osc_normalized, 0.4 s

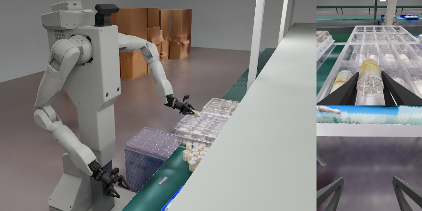R 347 -262 -53, 92 -3 -39, -3 -100 1, 89. L 490 506 173, 97 -4 -25, -4 -100 0, 40. Base. Camera 1109 -1408 955, -40 85 -34, 90 43 0

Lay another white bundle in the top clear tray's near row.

[0.000, 0.000, 0.000, 0.000, 0.000, 0.000, -0.98, -0.001, -0.004, -0.005, -0.010, -0.001, -0.006, -0.26, 0.000, 0.000, 0.000]
